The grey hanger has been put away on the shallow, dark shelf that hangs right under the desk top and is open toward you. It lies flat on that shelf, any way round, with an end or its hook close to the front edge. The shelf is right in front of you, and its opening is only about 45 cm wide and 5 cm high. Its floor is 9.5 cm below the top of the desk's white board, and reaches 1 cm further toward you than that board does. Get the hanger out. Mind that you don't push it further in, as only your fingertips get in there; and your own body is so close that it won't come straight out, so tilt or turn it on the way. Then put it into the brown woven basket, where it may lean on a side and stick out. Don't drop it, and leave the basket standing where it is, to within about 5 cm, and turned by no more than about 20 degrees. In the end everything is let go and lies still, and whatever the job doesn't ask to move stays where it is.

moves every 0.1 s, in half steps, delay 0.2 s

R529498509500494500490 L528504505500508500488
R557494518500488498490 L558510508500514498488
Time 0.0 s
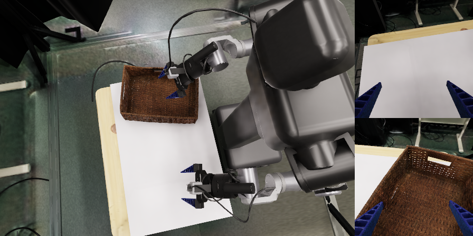C576 R484743344423557472466500594104e600699381 L506743237418557497497500600103e628699247

R570494525503486497494 L575516506499516496493
R547492519502490499500e530452555 L550510506499512498500e541454456
R549494520500492498489e528446554 L550512506499512498487e537452456
R559492518500488500489 L561510511499516498487
R571496523502486499494 L574516510499516496493
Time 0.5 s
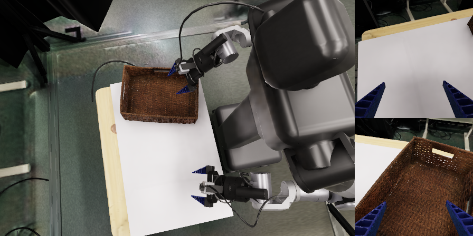C576 R497742348427558464456500590090e609687394 L519745239419558507509500600086e639688237

R549496518502490499500 L552510506499510496500
R549496518500490498489 L552514506499512496488
R559492520500488498489 L559514510500516498488
R572496527503486497494 L574522510499516496493
R549496518502490499500 L552516506499512496500
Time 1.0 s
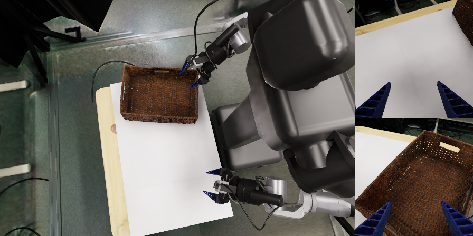C576 R512741353432560457447500585074e613669406 L534748241422559517522500598069e646674225

R550504516500490498489 L551520510501512496488
R558506516500486498489 L558524514500516498489
R575516520501484496494 L572536517499518496494
R547510511500492498500 L545522511499512498500
R543522508501492496491 L542526512499512498491
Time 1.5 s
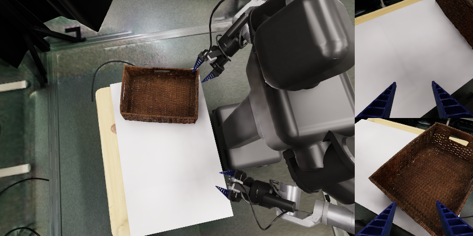C576 R525740357437560450438500578064e611652416 L547752244425561526533500594057e645662215

R550526504500486498491 L549534518500516500491
R564536509503484497495 L561544519500518498495
R542524506500490498500 L538528511499512498500
R536532503500490498491 L534532514500510498491
R542546498500484500491 L538542521500514500491
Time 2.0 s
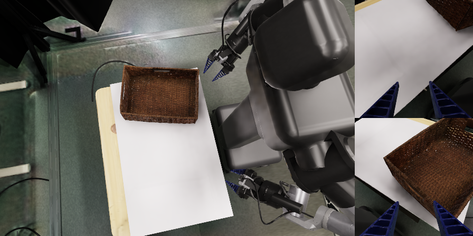C576 R537746359444561445430500571055e604645422 L559760248430561535545500589049e640659207

R551558500500482498495 L550554522500516498494
R533536502500490500500 L530534513500510500500
R529540499500492500492 L523538514500508498494
R533552491498488500492 L522548520502510500494
R537564490499486498495 L527558525502512499500
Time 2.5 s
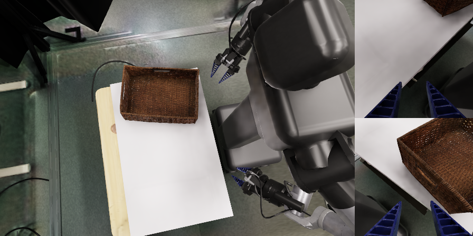C576 R547756359450562439422500563045e598649424 L568769253434562543554500584039e636664205

R524542495500492498500 L517538514500506498500
R518544492500494500495 L508542516502504500500
R518558484498492500495 L507558522502504500500
R522568485499492498500 L508568525502506499500
R513542491 L506542516
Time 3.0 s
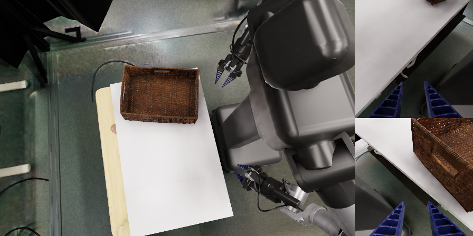C576 R554769357457562434417501556036e595660423 L572781258437561548560498580034e632674207

R509544488499496498500 L503544515502502499493
R507558481496496499500 L501558521502502499493
R505566479496496499500 L500564525502504499500
R506548485 L503546515
R503540488499498498494 L501522506
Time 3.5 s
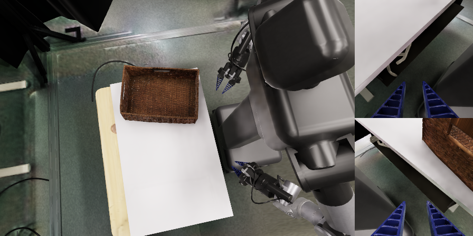C576 R556783353460561431415503552034e591673419 L573795263439560551562496578028e626686213

R503538488499498498494 L502506500
R501534488
R503528488
R502524490498498500500
R500518492
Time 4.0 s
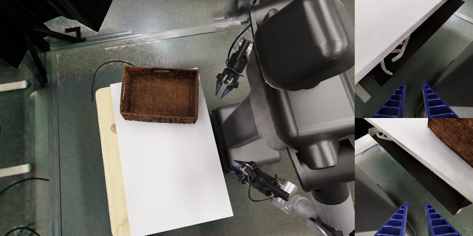C576 R557794350462561430414504550029e588682413 L573800264440561552563495578028e623690215

R499514494
R501512494
R501512494
R501512494499500498500
R502512492
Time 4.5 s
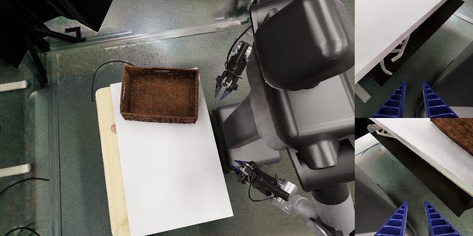C576 R557798349463560430413505550029e587686410 L573800264440561552563495578028e623690215

R501506494
R501502496
hold
hold
R503498497
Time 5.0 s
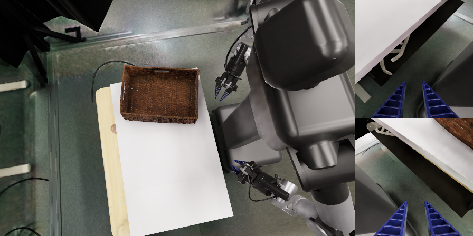C576 R557799349463561429413506550029e586688409 L573800265440561552563495578028e623690216

R503498497
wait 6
L490506498500486500500
L483512494498470500500
L484514490498464500500
L487516487496464499500
L483516486496464499500
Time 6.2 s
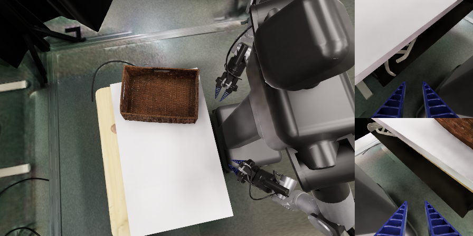C576 R557799348463560429413506550029e586688409 L571801264433560544552495585028e626692221

L484516488498464500500
L487516487496464499500
L487514487496464499500
L494510490499478498500
L495510488499482498500
